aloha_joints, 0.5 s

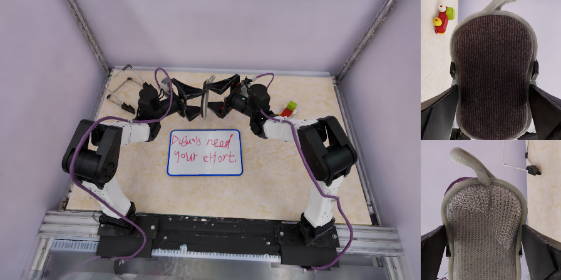R joints 29 113 66 42 -26 90, 433 48 213, 58 81 -9, -10 -3 -99, 85. L joints -13 101 49 48 42 -92, 407 71 216, 57 -82 -7, 11 0 99, 80. Camera -113 16 861, 49 2 -87, 5 -100 0
[-0.228, 1.771, 0.854, 0.846, 0.733, -1.606, 0.91, 0.500, 1.976, 1.154, 0.731, -0.447, 1.569, 0.96]

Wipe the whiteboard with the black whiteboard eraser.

[-0.227, 1.772, 0.855, 0.854, 0.728, -1.593, 0.79, 0.506, 1.967, 1.146, 0.731, -0.451, 1.556, 0.78]
